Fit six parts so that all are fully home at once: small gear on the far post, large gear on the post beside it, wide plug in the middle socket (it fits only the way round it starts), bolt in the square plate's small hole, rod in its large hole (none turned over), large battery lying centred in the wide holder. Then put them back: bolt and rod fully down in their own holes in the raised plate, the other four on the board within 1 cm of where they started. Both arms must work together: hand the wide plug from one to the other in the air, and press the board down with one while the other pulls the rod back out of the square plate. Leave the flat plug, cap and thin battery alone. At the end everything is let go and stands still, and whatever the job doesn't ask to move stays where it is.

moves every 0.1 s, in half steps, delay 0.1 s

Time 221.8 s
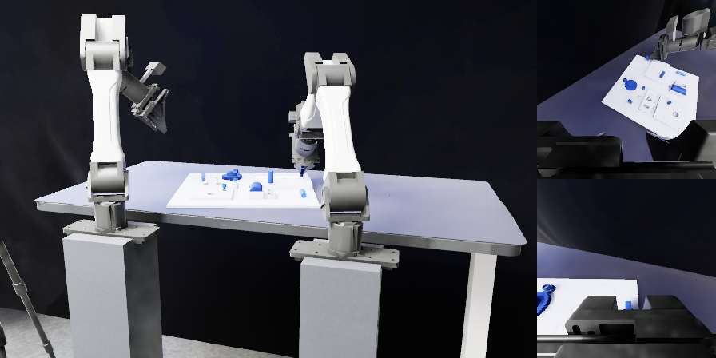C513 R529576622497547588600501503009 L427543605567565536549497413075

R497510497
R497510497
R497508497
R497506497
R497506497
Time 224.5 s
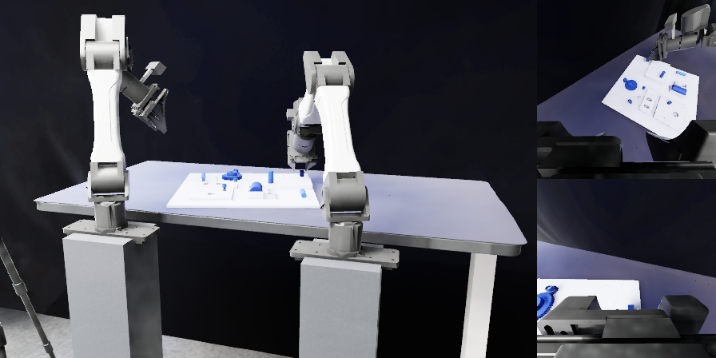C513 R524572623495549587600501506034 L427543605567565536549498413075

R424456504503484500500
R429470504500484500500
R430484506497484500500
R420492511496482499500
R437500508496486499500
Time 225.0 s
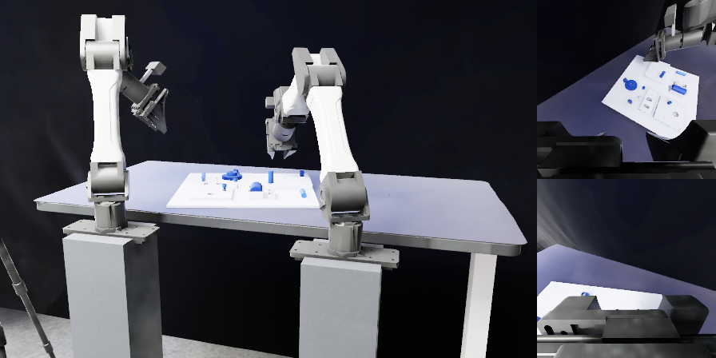C513 R509565627486546588599501515034 L427543605567565536549498413075

R424508501494482497500
R419512500493480499500
R410506507494478497500
R429504504496482499500
R431504502496482499500
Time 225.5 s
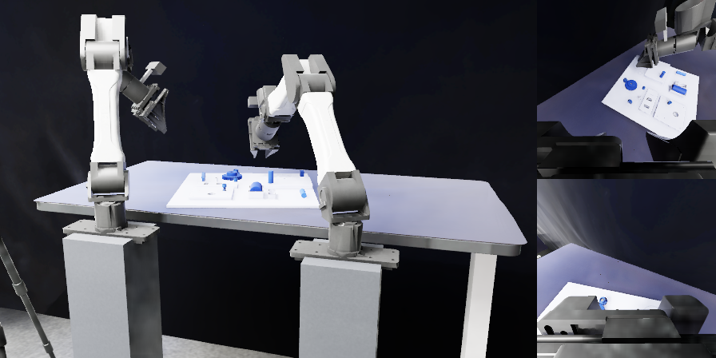C513 R493566629478546586597501524034 L427543605567565536549498413075

R438506500494484497500
R439506505496484496500
R448508498496484496500
R457518494496486496500
R468524493496488496500
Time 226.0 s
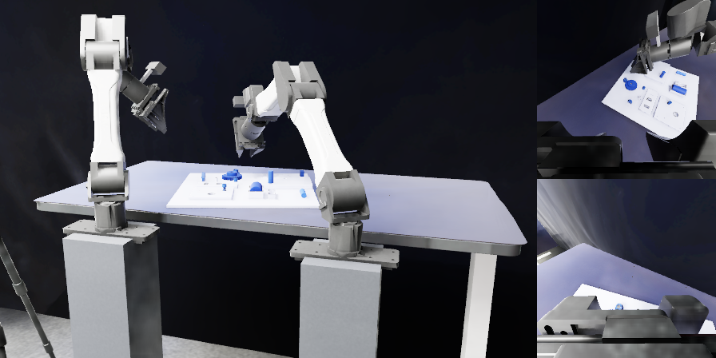C513 R483566631472547584595502531034 L427543605567565536549498413075

R479526497497490497500
R480524498497492497500
R480516498500492497500
R479504500501492499500
R482500500501492499500
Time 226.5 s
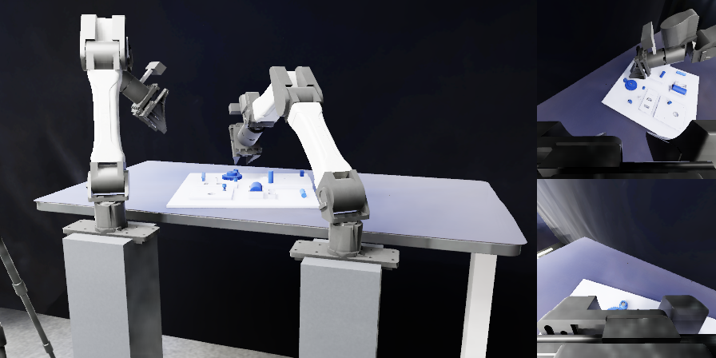C513 R481572630471550582595502532034 L427543605567565536549498413075

R483502501503492500500
R485504502503494500500
R486504501503494500500
R487502502504494498500
R487496502504494498500
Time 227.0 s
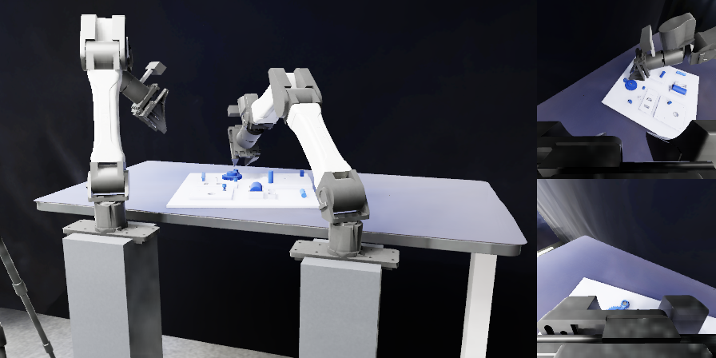C513 R480573630471550582595502532034 L427543605567565536549498413075

R487496502504494498500
R489496501504494498500
R489496501504494498500
R489496501503494500500
R492500500
R494500500
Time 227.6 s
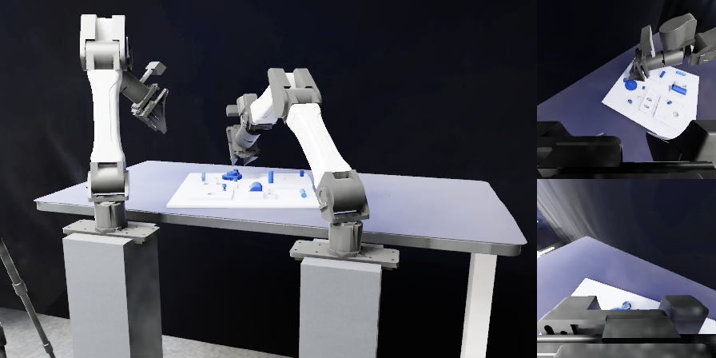C513 R479573630470549582594501535034 L427543605567565536549498413075

hold
hold
R501496501
R501494501
R501494501
R501494501
R501496501
R501496501
R501496501
R501496501
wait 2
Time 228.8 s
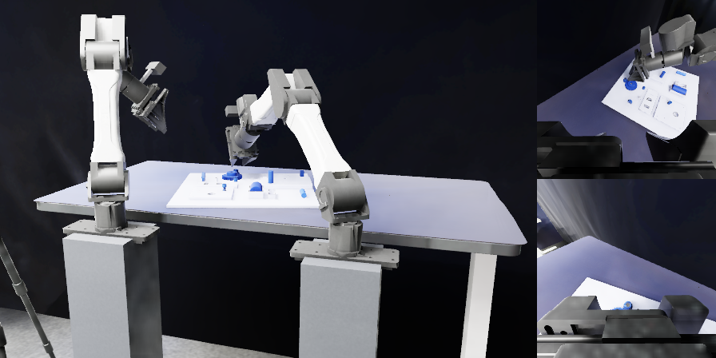C513 R479573630469549581593501536034 L427543605567565536549498413075

hold
R499504507
R496508513
R495516517
R496528513
R499538507493500496500
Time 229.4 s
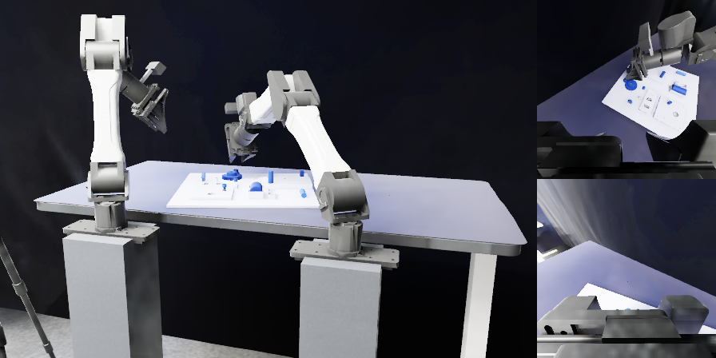C513 R477571634468545583593501536034 L426543605567565536549498413075

R500542503490500496500
R501542501490500496500
R503536497493500496500
R503536494493500496500
R502536491493500496500
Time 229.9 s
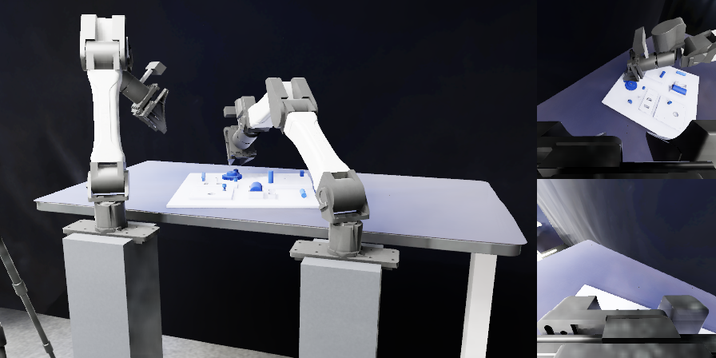C513 R476573636468546583593501536034 L426543605567565536549498413075

R504534493493500496500
R504532493493500496500
R504530493494500497500
R504526493494500497500
R503524494494500497500
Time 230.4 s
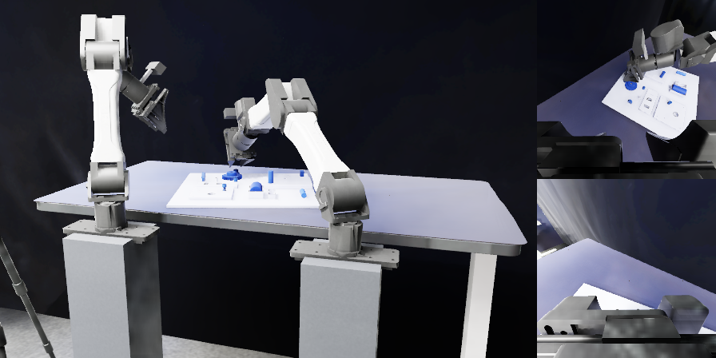C513 R476575636468547583593501536034 L426543605567565536549498413075

R504524493494500497500
R503522494494500497500
R503516494
R503510494
R503504497
hold
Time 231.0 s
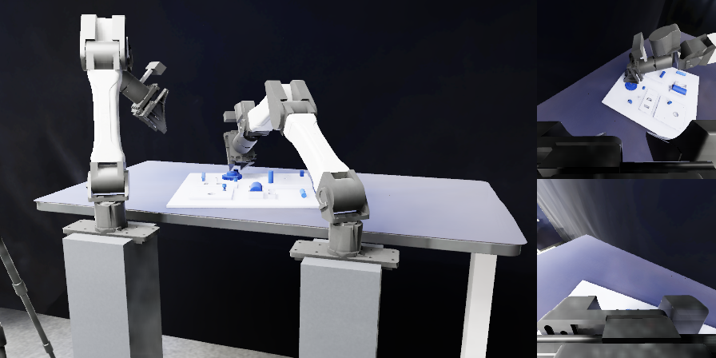C513 R477577635469548582593501536034 L426543605567565536549498413075

hold
hold
hold
hold
R500500500500500500478
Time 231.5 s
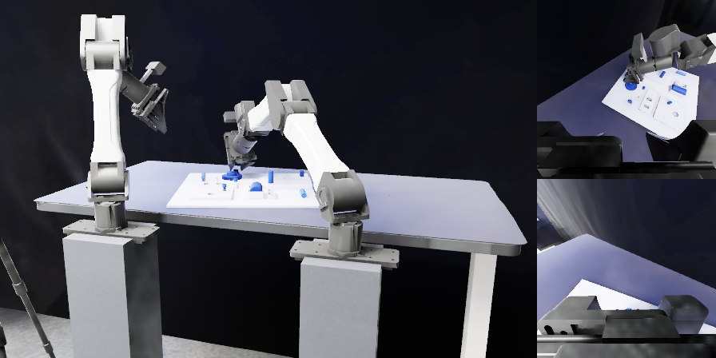C513 R477578635469549581593501536034 L426543605567565536549498413075

R500500500500500500478
R500500500500500500490
hold
hold
hold
R500500500500500500487
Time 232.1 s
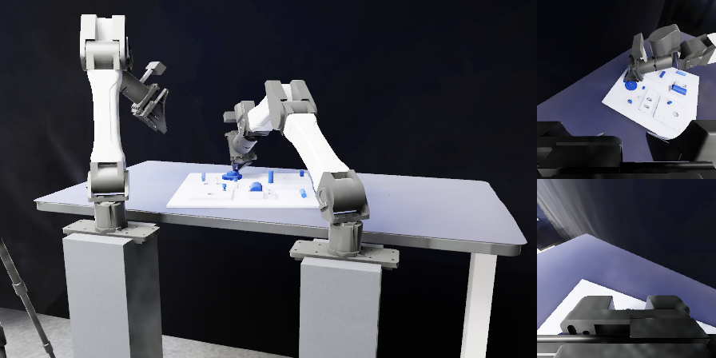C513 R477578635469549581593501536013 L426543605567565536549498413075

R500500500500500500487
R500500500500500500488
R500500500500500500488
R500500500500500500488
R500494503
R502486504
R500480506
R499472504
R497466506
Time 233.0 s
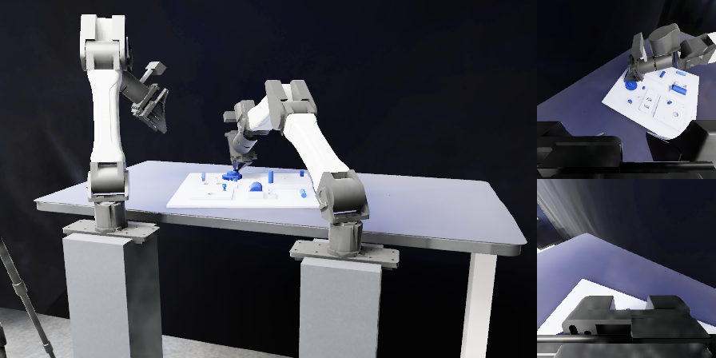C513 R477577635469550581593501536012 L426543605567565536549498413075

R497464506
R497458506
R496454507
R497432506
R499414504506500503490
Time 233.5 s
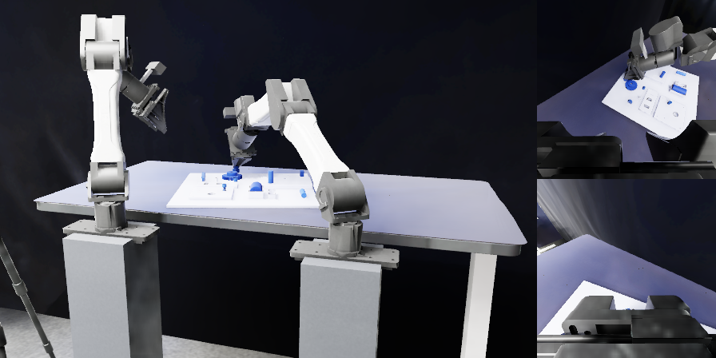C513 R477573635469551580593501536012 L426543605567565536549498413075

R525418490506504503490
R551428476506508503490
R569430465506510503490
R582418475514514505490
R587406487523516507490
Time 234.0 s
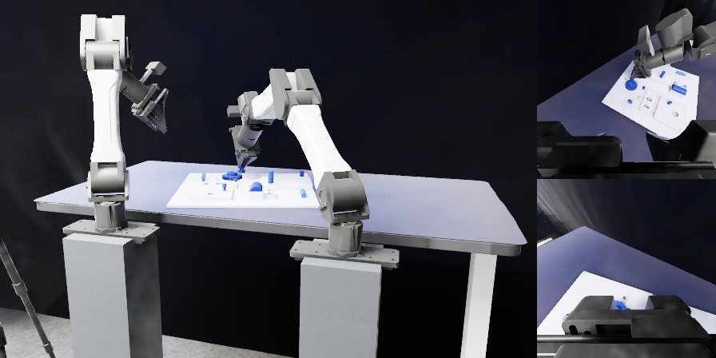C513 R485574626473558577594501533012 L426543605567565536549498413075

R579406493525514509490
R562426500525512509490
R543442506525510509490
R532458507522508506490
R518454510522506506490
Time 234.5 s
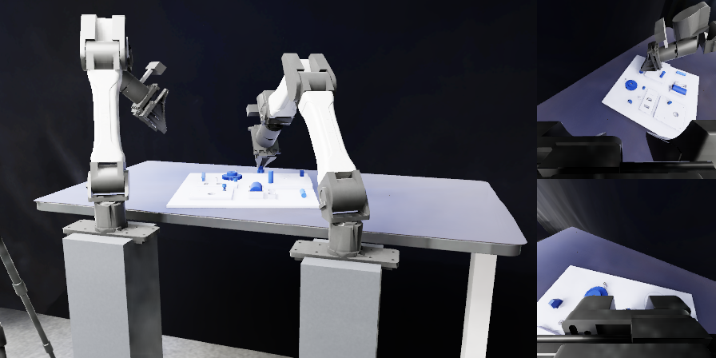C513 R497574621478557579596501527012 L426543605567565536549498413075

R512448516522504506490
R508442524523504507490
R507442525522504506490
R508446524520504507490
R509456519517504505490
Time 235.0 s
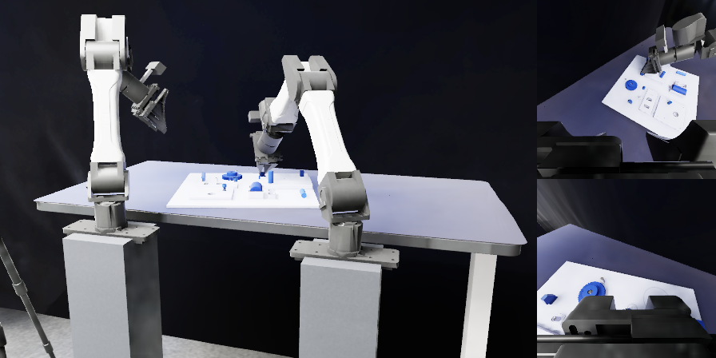C513 R498577621477555581596501527012 L426543605567565536549498413075

R511464518514504505490
R512468516514504505490
R511468518514504505490
R511468515513504504490
R508466515513504504490
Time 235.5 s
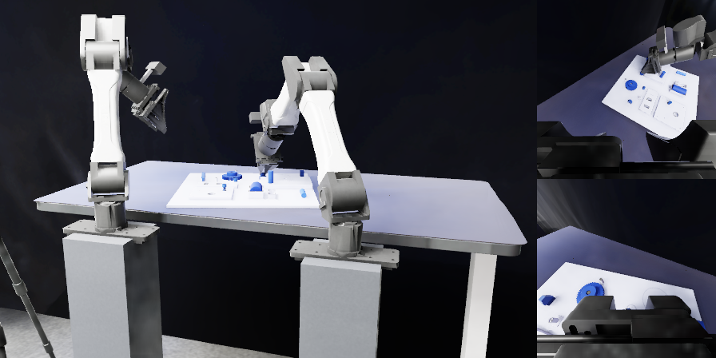C513 R498578621478553582596501526012 L426543605567565536549498413075

R507464517513502504490
R508466515513502504490
R508466515510504504490
R508468512510502504490
R505470510509502502490
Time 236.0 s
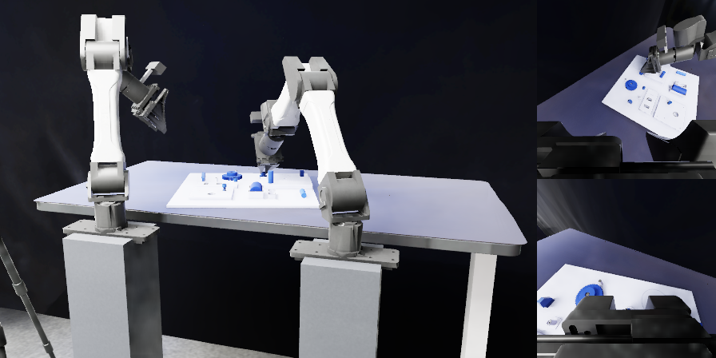C513 R499577622478551583597501526012 L426543605567565536549498413075

R502472507506502503490
R499476504
R497480500
R497484500
R497492500
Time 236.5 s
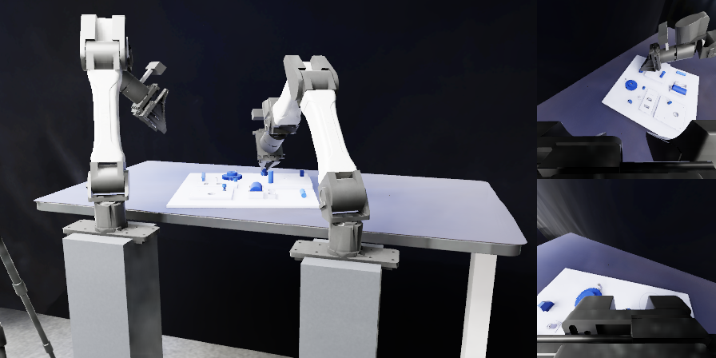C513 R500573623478548585597501525012 L426543605567565536549498413075

hold
R499504499
R499504499
R499504499
R499504499
R499504499
R499504499
R499504499
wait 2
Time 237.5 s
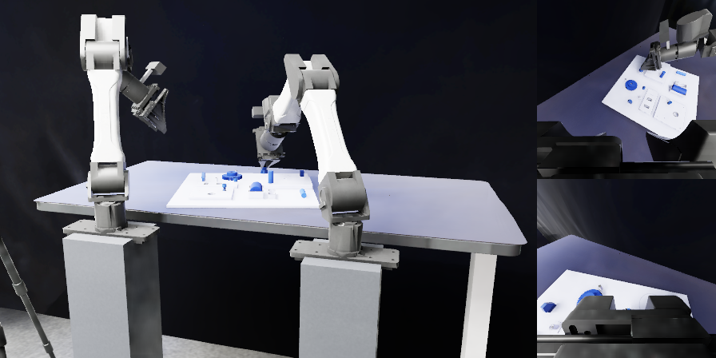C513 R499573623478549585597501525012 L426543605567565536549498413075

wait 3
R499506501
R500512500
R500518500
R500522500
R499526501
R497530500501498501490
R497532500
R497538497
R498542496
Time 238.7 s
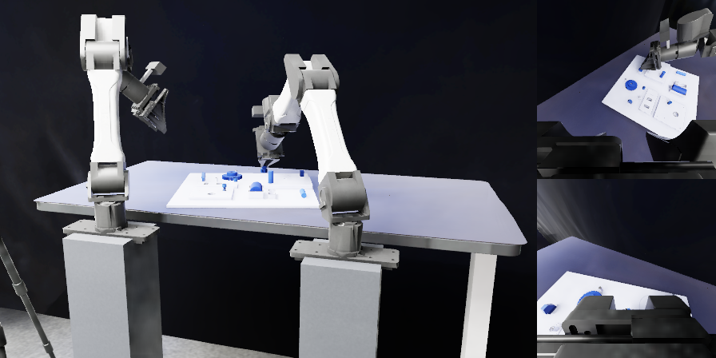C513 R499572624477546586597501525012 L426543605567565536549498413075

R500544492
R500546492494500497490
R501548490493500499490
R502546491493500499490
R502546491493500499490
R501544493494498497490
